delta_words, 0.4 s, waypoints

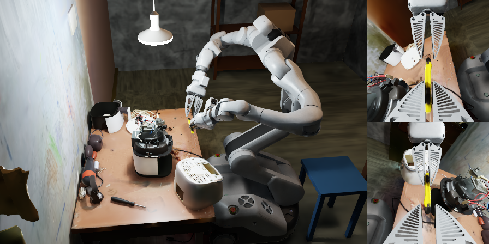R 39 1050 1600, -24 67 -70, -90 -42 -10, 30. L 49 1056 1506, -40 69 60, 90 43 10, 15. Camera 1269, 0 56 83, 100 0 0

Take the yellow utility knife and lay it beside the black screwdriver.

R right 11 up 27 away 31 tipaway 0 open 2 L left 1 up 2 near 46 tipaway 1 ccw 4 tipright 1 close 15
